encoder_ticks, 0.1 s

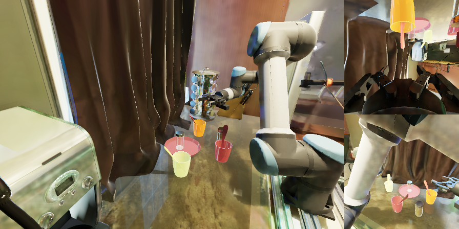R joints -246 -58 88 -38 -36 7, 478 -264 205, 50 86 -9, -86 50 0, 85. Camera 213 622 504, 44 -81 -39, -88 -48 1
-755,1388,3052,1610,1633,2122,85

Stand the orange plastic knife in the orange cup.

done
